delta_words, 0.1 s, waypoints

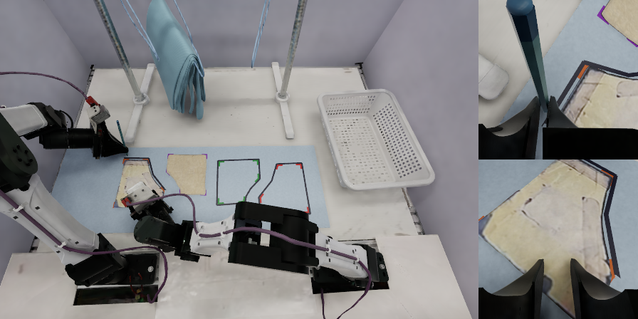R -258 669 195, -63 26 73, 75 -1 66, 24. L -355 652 360, 78 53 34, 53 -28 -80, 7. Camera 692, 2 90 44, 100 -3 0

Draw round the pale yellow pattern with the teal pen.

R right 0 tipaway 0 open 1 L left 2 up 16 near 2 ccw 1 tipright 1 close 7
